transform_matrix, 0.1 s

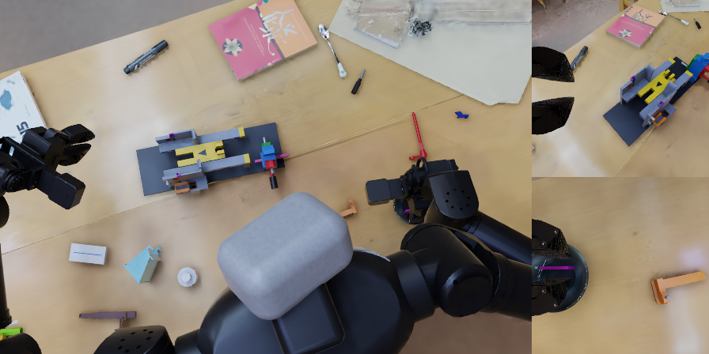R 110 -344 37, -16 3 -99, 96 -22 -16, 23. L 465 270 265, 22 -45 -87, -55 68 -49, 18. Camera 96 24 1403, 15 -6 -99, -35 -94 0
right matrix: 0.217 0.963 -0.158 0.110 0.976 -0.216 0.028 -0.344 -0.007 -0.160 -0.987 0.037; gripper: 0.023
left matrix: -0.805 -0.552 0.217 0.465 -0.585 0.678 -0.446 0.270 0.099 -0.486 -0.868 0.265; gripper: 0.018

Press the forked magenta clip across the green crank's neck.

right matrix: 0.215 0.963 -0.161 0.109 0.977 -0.213 0.028 -0.344 -0.008 -0.163 -0.987 0.033; gripper: 0.024
left matrix: -0.805 -0.552 0.217 0.465 -0.585 0.677 -0.445 0.270 0.099 -0.486 -0.869 0.265; gripper: 0.020
